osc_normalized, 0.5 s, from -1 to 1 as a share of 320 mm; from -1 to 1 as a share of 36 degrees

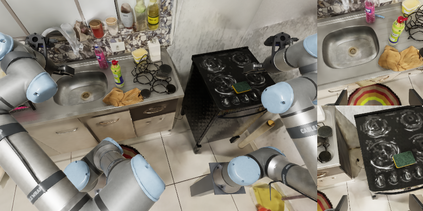R 371 -421 485, 48 0 -88, 0 -100 -1, 88. L 369 415 490, 48 1 -88, -1 -100 -2, 87. Camera -128 30 1039, 52 -3 -85, -3 -100 2

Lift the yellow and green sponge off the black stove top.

[0.145, -0.031, -0.119, -0.007, 0.059, -0.332, -1.00, 0.000, 0.000, 0.000, 0.000, 0.000, 0.000, -1.00]
